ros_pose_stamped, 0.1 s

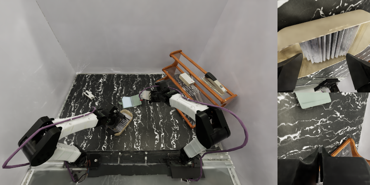R 389 -133 123, 51 46 -73, 82 -1 57, 0. L 213 95 39, 31 -22 -92, 75 -53 38, 92. Camera -110 -20 812, 62 -2 -79, -1 -100 1
right_pose: {position: {x: 0.3886, y: -0.1329, z: 0.1234}, orientation: {x: 0.608, y: 0.704, z: 0.364, w: 0.046}}
right_gripper: {position: 0.0000}
left_pose: {position: {x: 0.2134, y: 0.0953, z: 0.0387}, orientation: {x: 0.871, y: 0.451, z: 0.088, w: 0.173}}
left_gripper: {position: 0.0917}

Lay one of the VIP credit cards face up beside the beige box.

right_pose: {position: {x: 0.3886, y: -0.1329, z: 0.1235}, orientation: {x: 0.609, y: 0.703, z: 0.365, w: 0.046}}
left_pose: {position: {x: 0.2172, y: 0.0923, z: 0.0377}, orientation: {x: 0.871, y: 0.450, z: 0.088, w: 0.174}}
left_gripper: {position: 0.0920}
